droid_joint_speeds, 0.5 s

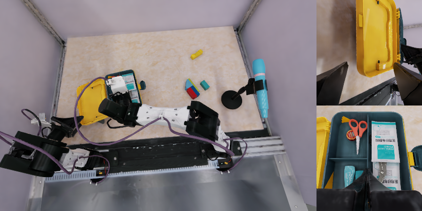R joints 71 122 95 -18 53 37, 285 151 129, 89 16 -44, 17 -98 0, 2. L joints 71 85 34 -59 73 43, 184 375 95, 87 -40 -29, 9 -46 89, 89. Camera -36 -3 840, 34 -1 -94, -8 -100 -2

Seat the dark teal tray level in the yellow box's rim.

[0.00, 0.00, 0.01, -0.01, 0.02, 0.02, 0.81, 0.00, 0.00, 0.00, 0.00, 0.00, 0.00, 0.02]
